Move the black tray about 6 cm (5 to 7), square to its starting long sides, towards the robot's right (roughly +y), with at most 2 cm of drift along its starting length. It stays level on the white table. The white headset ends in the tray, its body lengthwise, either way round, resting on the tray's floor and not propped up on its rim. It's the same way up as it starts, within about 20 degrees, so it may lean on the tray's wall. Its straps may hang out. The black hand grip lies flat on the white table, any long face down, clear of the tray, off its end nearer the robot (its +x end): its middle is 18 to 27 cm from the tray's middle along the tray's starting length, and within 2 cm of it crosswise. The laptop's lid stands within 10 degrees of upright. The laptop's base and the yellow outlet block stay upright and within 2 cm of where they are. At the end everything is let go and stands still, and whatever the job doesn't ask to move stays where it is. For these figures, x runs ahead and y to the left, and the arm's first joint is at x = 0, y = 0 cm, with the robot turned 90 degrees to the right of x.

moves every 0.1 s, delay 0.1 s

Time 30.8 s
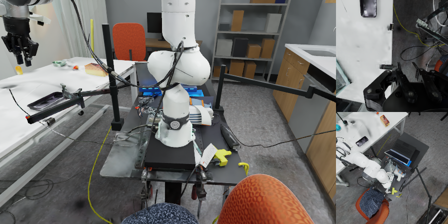C529 R358554445482598503596519478032e488474432

R471503546503501503500
R472504544503501503500
R472507544503501503500
R472509544503501503500
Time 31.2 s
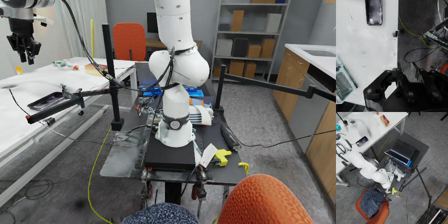C529 R352556458479598504595521476032e481477427

R473510540502500503500
R474513540502500503500
R474515541502500503500
R476514538502500503500
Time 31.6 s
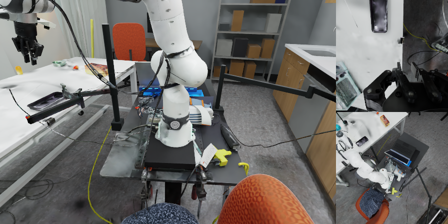C529 R347560470477597506594523474032e473481424

R476517538501499503500
R476519538
R476519536501499503500
R477522537
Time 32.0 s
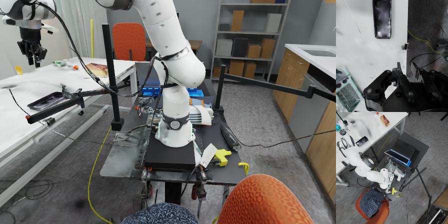C529 R343566481476597506593525473032e465486425

R477524536
R478524533
R478526534
R479528534501499502500
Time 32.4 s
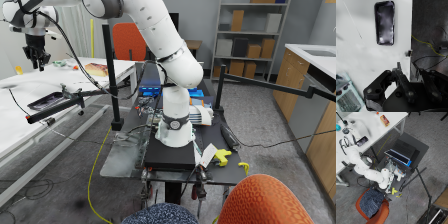C529 R339574491476597507593525472032e457491427

R479528533
R480531533
R480533532500498503500
R481534532500498503500
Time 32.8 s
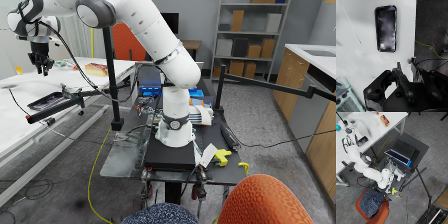C529 R336584501476597508592525472032e450498431

R481535532500498503500
R481535532
R481532530
R483523523
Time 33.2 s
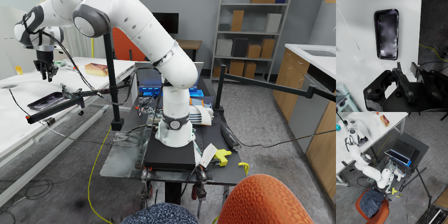C529 R334595509475597508592526471032e445505436

R483519519500498502500
R484515516500498503500
R484513514500498503500
R486511514500498503500
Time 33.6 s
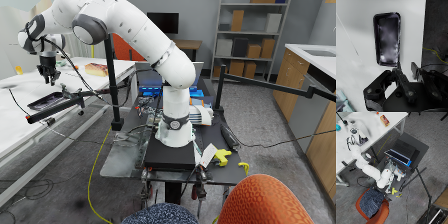C529 R333603515476597508592525471032e441510440

R487510513500498503500
R487508511500498503500
R487506509499498503500
R488505509499498503500
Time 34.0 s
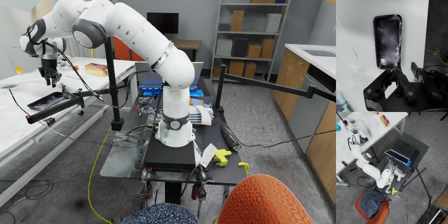C529 R332606518476597508592526471032e439514442

R488505508499498503500
R489505508499498503500
R490503506499498502500
R490501504499498502500
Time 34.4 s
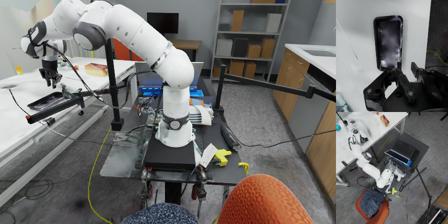C529 R331609520476597508592526471032e438516443

R491499503499498503500
R491498502499498503500
R492498501499498503500
R492498502499498502500
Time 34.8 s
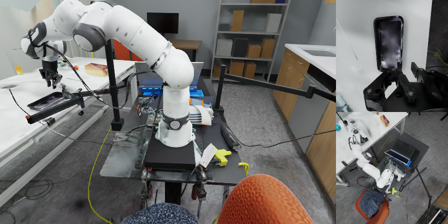C529 R331609520475597508592526472032e438517444

R493498502
R495499502
R498500501
hold
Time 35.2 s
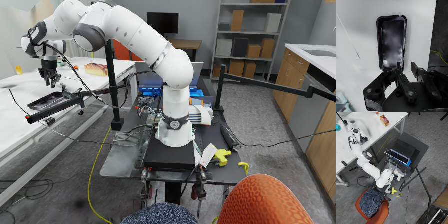C529 R329608521473596507592528473032e438517445

R501501498
R501500498
R501500498
R501500499
R502500499
R502500499
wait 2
R500514503
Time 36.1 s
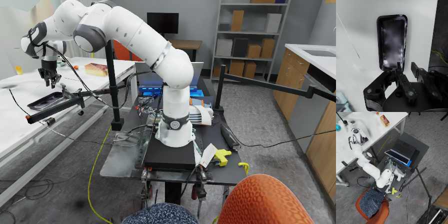C529 R329609520474596507592527473032e438518445

R499528506
R498539509
R495547512
R492547515
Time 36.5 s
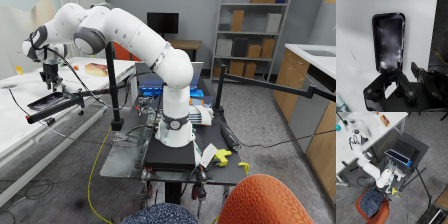C529 R330616521475597505593525472032e437521447

R490542514503500502500
R490527511503500503500
R489521509502500503500
R488516507502500503500
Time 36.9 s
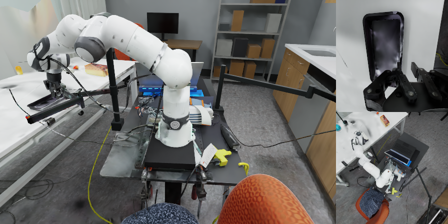C529 R329628523476597506593525472032e434528450

R489515507502500503500
R490513507502500503500
R490512507502500503500
R491511506502500503500
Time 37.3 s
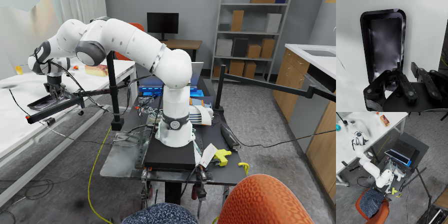C529 R328632524476597506593525472032e434532451

R491510506502500503500
R491510506502500502500
R491510505
R491509505502500502500
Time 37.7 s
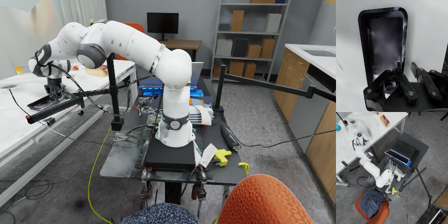C529 R327635524475597506593525473032e433535452

R492506505
R493503505501501502500
R494501504501501502500
R495500504501501502500
